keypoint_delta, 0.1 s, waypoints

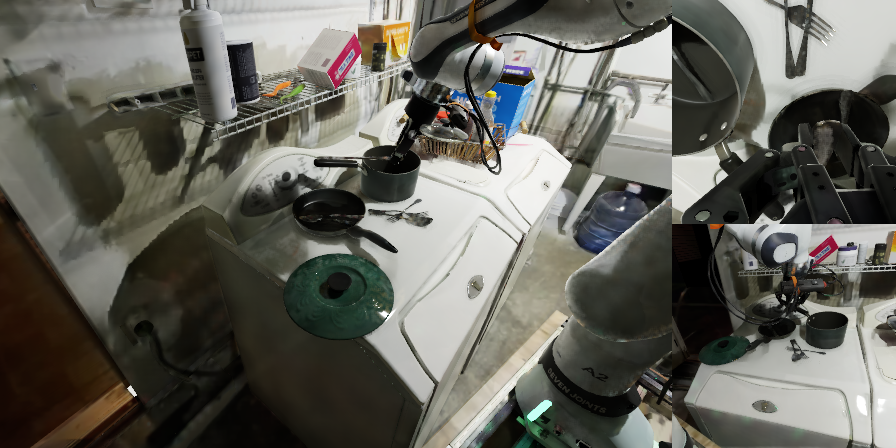R 163 359 787, -33 94 7, -23 -1 -97, 21. Camera 547, 1 59 81, 100 -2 0

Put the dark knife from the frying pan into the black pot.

R516484503519505481521505524
